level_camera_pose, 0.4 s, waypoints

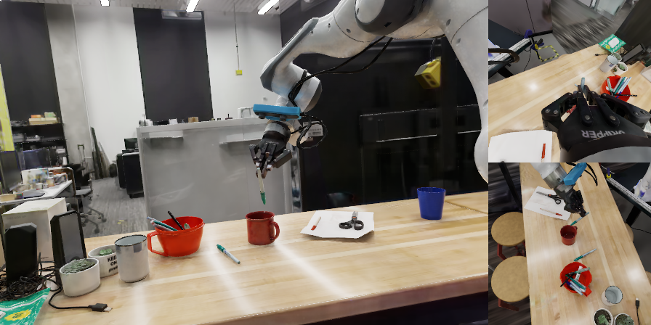R 38 133 844, -40 68 -61, -89 -15 42, 8. Camera 354, -1 12 99, 100 7 0
R510533461460568439411485542008

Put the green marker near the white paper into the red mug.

R505535470456563436418500557000
